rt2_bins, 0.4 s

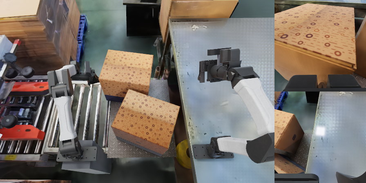R 324 -315 525, 66 7 -75, 11 -99 0, 74. L 496 294 237, 17 -90 -40, -98 -20 3, 0. Camera -122 46 1212, 48 -1 -88, -2 -100 0

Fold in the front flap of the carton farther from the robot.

0 128 128 128 128 128 128 2 123 121 128 123 132 127 255
